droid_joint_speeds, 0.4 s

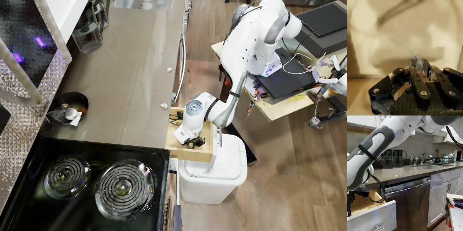R joints 27 47 -1 -90 3 137 -34, 629 305 -148, -1 1 -100, -85 53 1, 23. Camera 946 778 1001, -23 -50 -84, -90 43 0

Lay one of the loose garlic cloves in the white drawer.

[0.00, 0.04, 0.01, 0.01, 0.00, 0.02, 0.00, 1.00]
